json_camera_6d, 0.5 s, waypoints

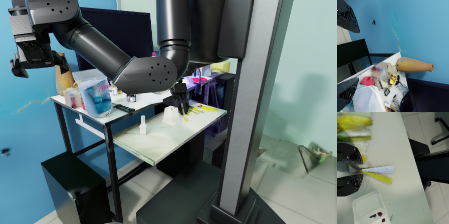R 86 4 1071, 22 97 3, -86 21 -47, 21. L -426 -126 664, -39 24 89, 87 -21 44, 92. Camera 356, 0 -91 -40
{"right": {"position": [0.086, 0.004, 1.071], "rotation": [0.467, -0.078, -0.881, -0.856, 0.212, -0.472], "gripper": 0.021}, "left": {"position": [-0.426, -0.126, 0.664], "rotation": [-0.291, -0.948, 0.128, 0.873, -0.208, 0.440], "gripper": 0.092}}

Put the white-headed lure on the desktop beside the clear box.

{"right": {"position": [0.086, 0.015, 1.075], "rotation": [0.472, -0.078, -0.878, -0.854, 0.209, -0.477], "gripper": 0.021}, "left": {"position": [-0.426, -0.126, 0.664], "rotation": [-0.291, -0.948, 0.128, 0.873, -0.208, 0.440], "gripper": 0.092}}
